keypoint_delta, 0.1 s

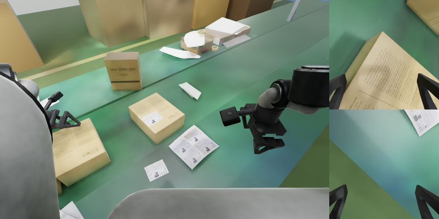R 255 402 276, 3 100 -3, 4 3 100, 89. L -390 523 431, 58 76 29, 80 -48 -35, 90. Base. Camera 637, -1 71 70, 100 1 0

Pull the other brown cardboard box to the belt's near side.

R500500500 L502505492499500499508500494 B500500500
